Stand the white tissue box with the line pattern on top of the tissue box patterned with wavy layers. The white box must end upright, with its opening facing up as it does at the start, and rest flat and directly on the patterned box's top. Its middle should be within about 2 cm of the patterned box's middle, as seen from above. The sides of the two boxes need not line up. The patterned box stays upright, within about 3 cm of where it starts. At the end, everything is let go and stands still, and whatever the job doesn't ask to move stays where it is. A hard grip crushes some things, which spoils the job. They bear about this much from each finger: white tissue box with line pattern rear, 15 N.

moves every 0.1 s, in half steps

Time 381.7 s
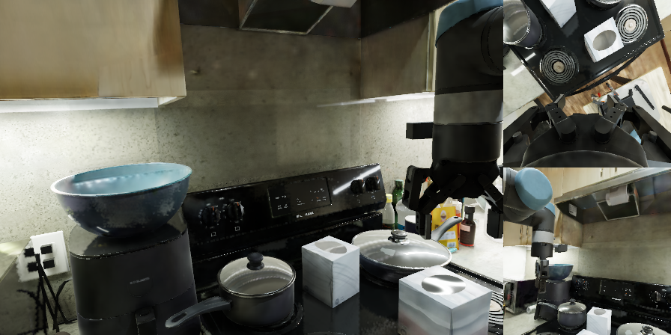C510 R571551348499600500599501490085

R495504513500498500465
R490506523500494500465
R477516555500486500467
R467524578500480500482
R454534610500472500500
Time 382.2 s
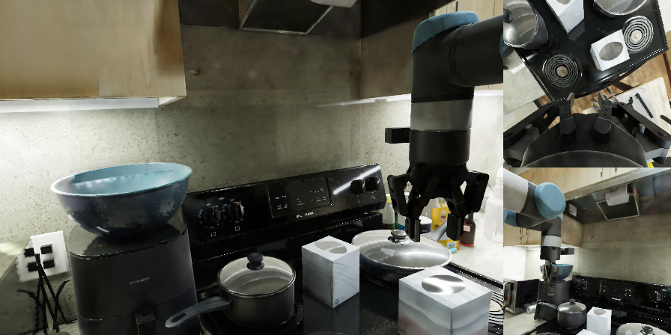C510 R566554359499600501600501499050

R448536621498468501500
R443538629498466501500
R443540629497466499500
R443540629500466500500
R443540631500466500500
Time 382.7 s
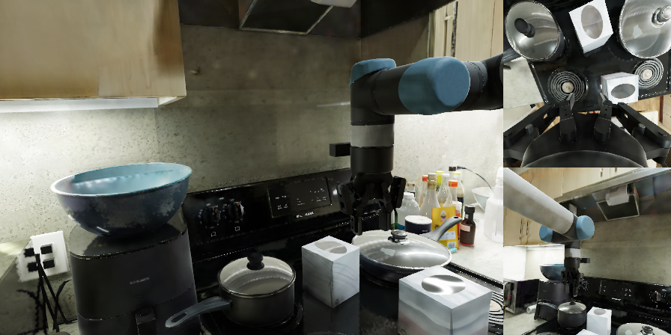C510 R554562389499600500597501525050

R443540631500468500500
R443542629499468498500
R444548627497466499500
R446552626498466501500
R452562606498470501500
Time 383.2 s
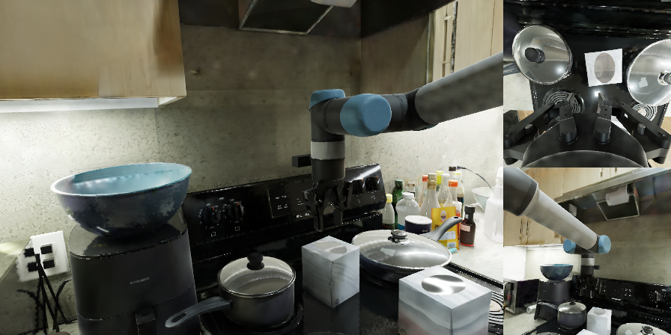C510 R541572419499600500587501549050

R461570585500474500500
R476562547499480498500
R488550524500486500500
R496526502
R497514499
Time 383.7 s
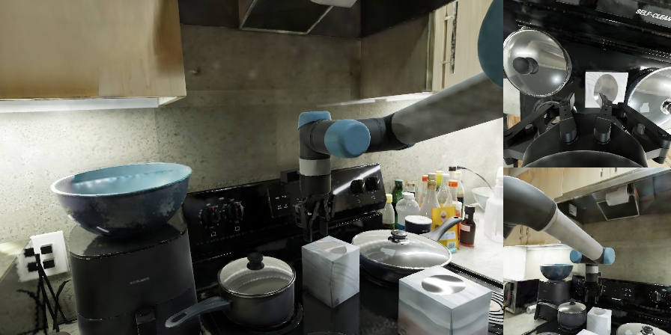C510 R537582428499600501581501559050

R498506496
R498506496
R500506496
R500506496
R499506498
R499504498
hold
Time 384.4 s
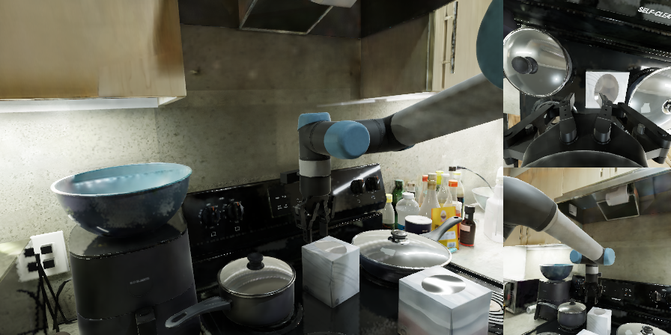C510 R537582428499600500581501559050

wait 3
R503508501
R503514503
R507534506500502500500
R511548511500504500500
R511564511
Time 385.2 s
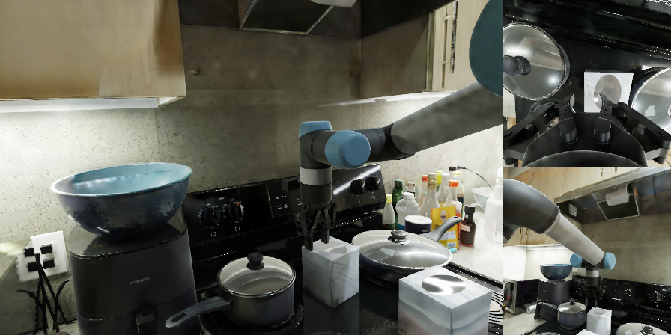C510 R538589428499600500581501558050

R507568508500504500500
R506570504
R505566502
R505548502
R503532503
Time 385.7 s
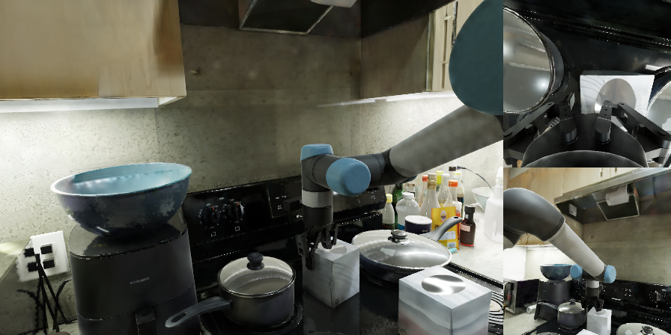C510 R538602429499600500582501557050

R503514503500500500477
R503508503500500500477
R503504501500502500479
R503502503500502500494
R503502503
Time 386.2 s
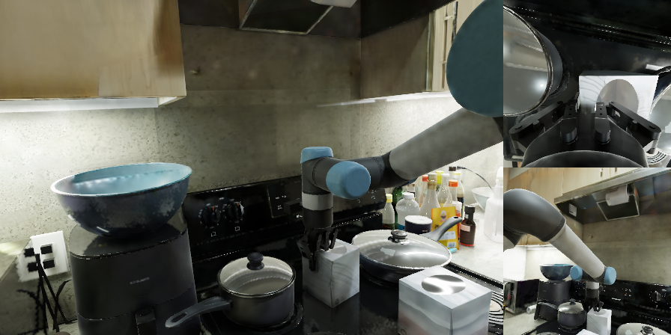C510 R538603429499600500582501557027

hold
hold
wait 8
R500498500506500489500
R497496499513500479500
R497494497517500474500
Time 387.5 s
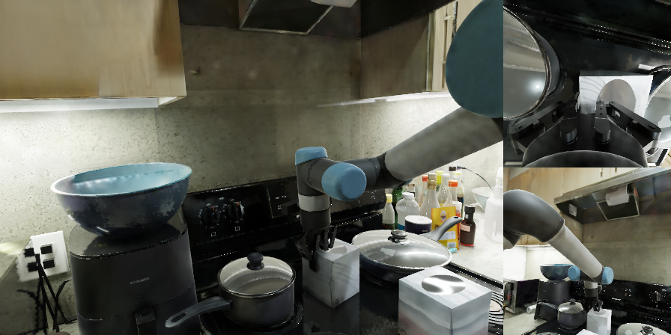C510 R539603429505600504582494557027

R497494497515500479500
R498484496510498487500
R498474496504498494500
R498442494
R496414495
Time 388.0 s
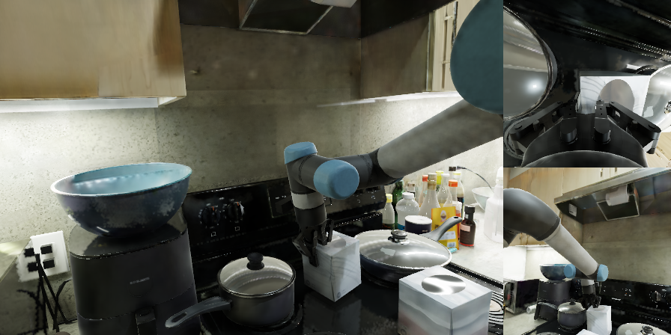C510 R539597429515598510581482556027

R497376497499500503500
R497356499498500505500
R508348488497500508500
R518352475496498506500
R548384444496498506500
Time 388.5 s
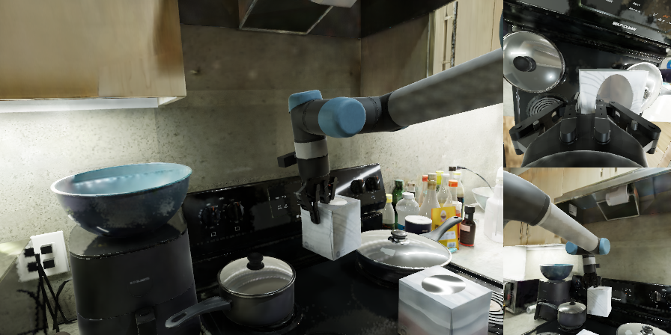C510 R541567426511599507581487557027

R571414419
R592456398
R596476392
R600492386
R600492386
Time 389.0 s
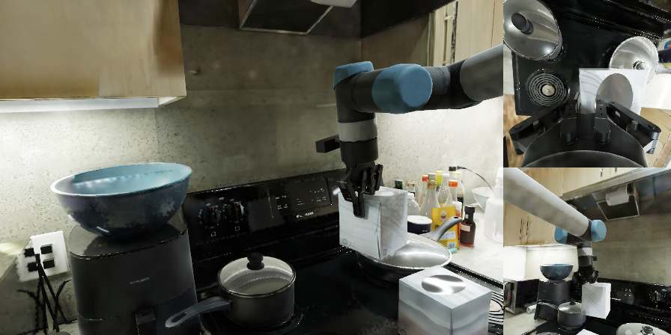C510 R562559404510599506581488557027

R598494386
R597496389
R585508402
R572518417
R542526450
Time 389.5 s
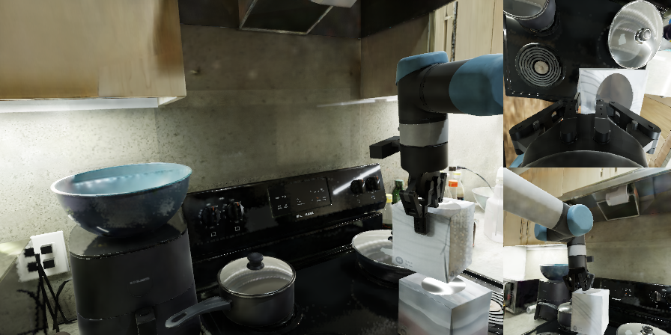C510 R581561382510599507581488557027

R522528474
R504520494
R500508496
hold
R500500496
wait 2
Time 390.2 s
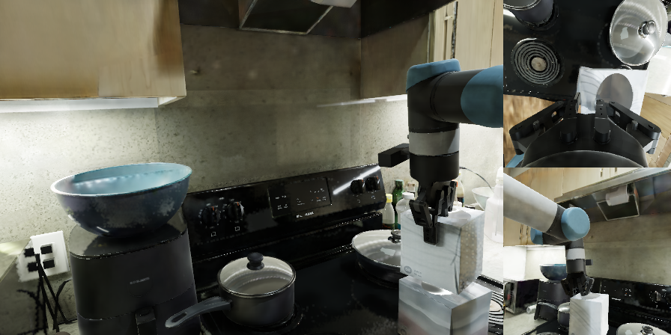C510 R583564380510599507581488557027

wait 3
R499504498
R500508496
R502518495
R504524494
R503524497
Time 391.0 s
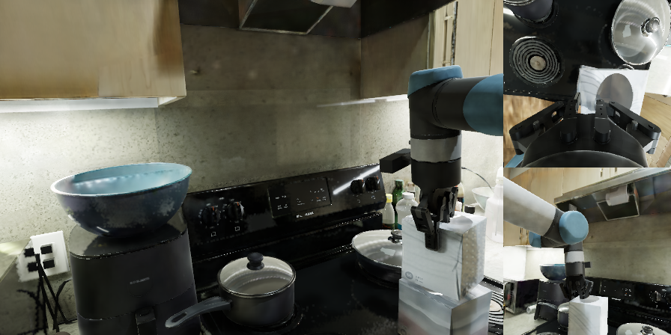C510 R583567379510599507581488557027

R504520498
R502516499
R500514500
R500508500
R501504502
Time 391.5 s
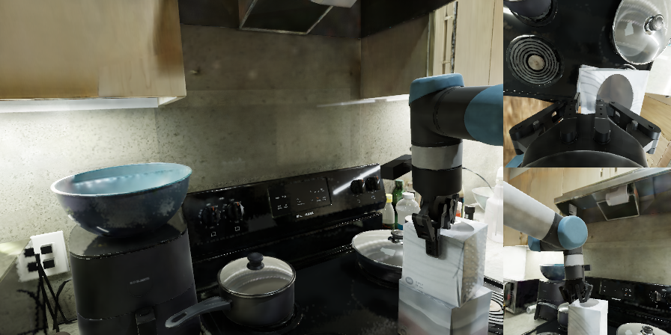C510 R583570379510599507581488557027

hold
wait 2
R501502502499502503523
R500502500501502502523
R500502500500500500522
R500500500500500500509
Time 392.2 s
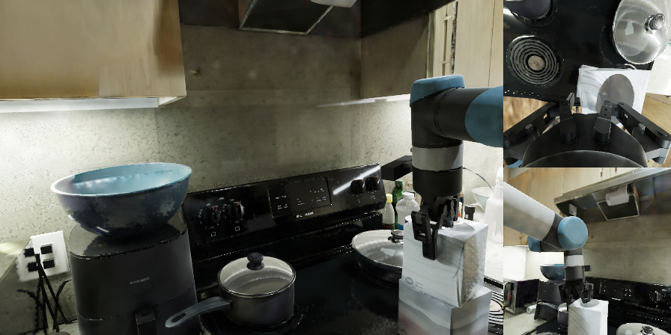C510 R583570379509599507581488557050

hold
hold
hold
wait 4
R500488500
R500476500
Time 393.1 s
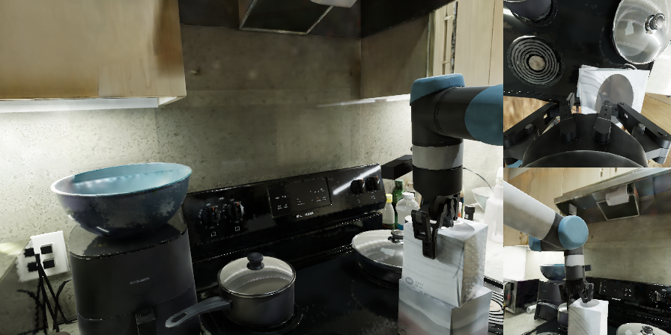C510 R583569379509599506582489557050

R500446500
R500424500
R500408500
R500408500
R500430500
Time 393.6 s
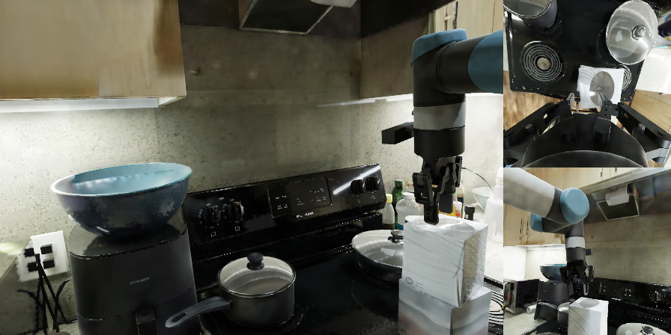C510 R583552379509599507582489557050

R500454500
R500482500
R500492500
hold
hold
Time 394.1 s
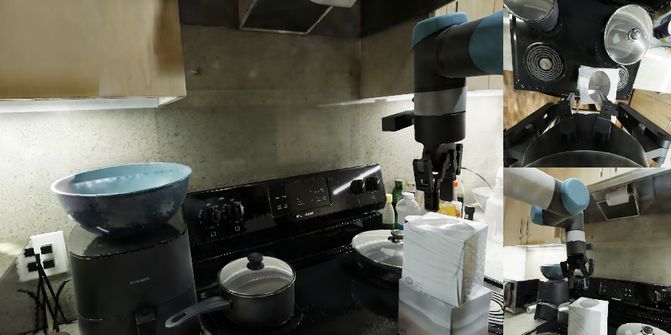C510 R583548379509599507582489557050

hold
hold
hold
hold
hold
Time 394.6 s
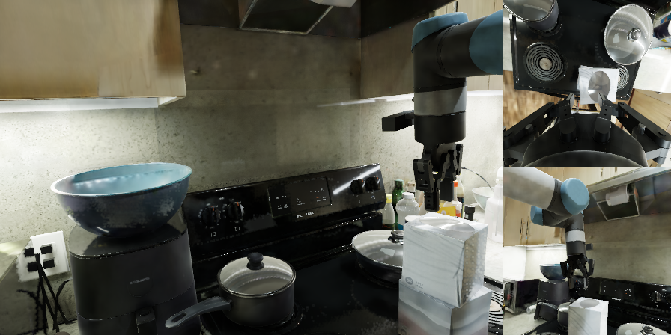C510 R583548379509599507582489557050

hold
hold
hold
hold
hold
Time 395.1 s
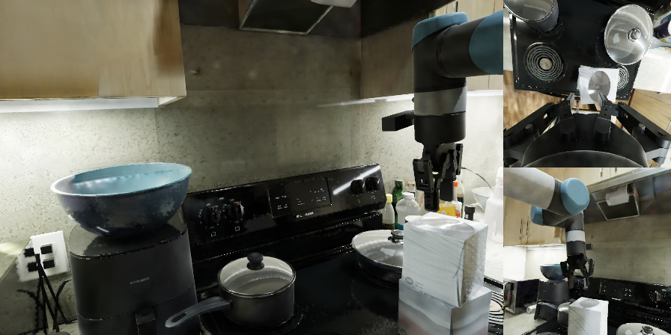C510 R583548379509599507582489557050

done
